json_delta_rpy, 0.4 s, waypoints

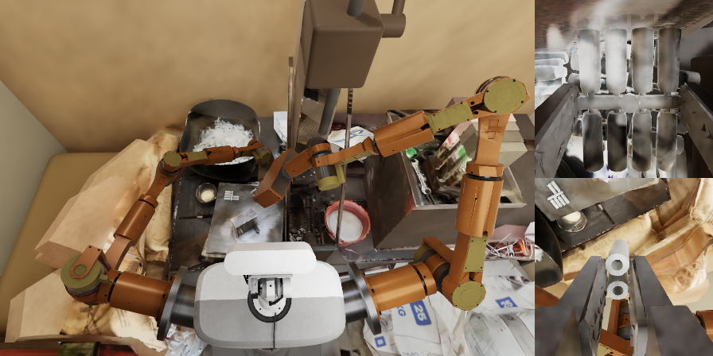R 280 24 482, 10 52 -85, -90 42 14, 8. L 554 -41 64, -2 -29 -96, -100 7 -1, 43. Camera -152 13 1286, 51 -2 -86, -3 -100 1

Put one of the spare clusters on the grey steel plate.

{"right": {"position": {"x": 2.2, "y": 0.5, "z": -0.7}, "rotation": {"roll": 0.0, "pitch": 0.0, "yaw": -0.3}, "grip": 0.00}, "left": {"position": {"x": -4.7, "y": 11.7, "z": 65.7}, "grip": 0.46}}
